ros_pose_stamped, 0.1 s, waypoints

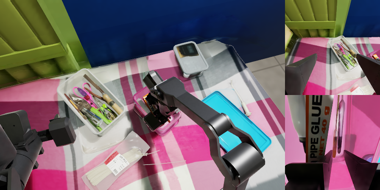R 354 -159 36, -1 -14 -99, 36 -92 13, 24. L 352 218 302, 78 -3 -63, -4 -100 1, 86. Camera 149 7 771, 40 -12 -91, -28 -96 0
right_pose: {position: {x: 0.3541, y: -0.1591, z: 0.0361}, orientation: {x: 0.981, y: 0.182, z: -0.015, w: 0.068}}
right_gripper: {position: 0.0240}
left_pose: {position: {x: 0.3519, y: 0.2183, z: 0.3019}, orientation: {x: 0.901, y: -0.015, z: 0.433, w: 0.012}}
left_gripper: {position: 0.0859}

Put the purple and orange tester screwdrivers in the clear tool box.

right_pose: {position: {x: 0.3540, y: -0.1602, z: 0.0281}, orientation: {x: 0.981, y: 0.182, z: -0.010, w: 0.060}}
right_gripper: {position: 0.0237}
left_pose: {position: {x: 0.3520, y: 0.2177, z: 0.3018}, orientation: {x: 0.901, y: -0.016, z: 0.433, w: 0.012}}
left_gripper: {position: 0.0860}
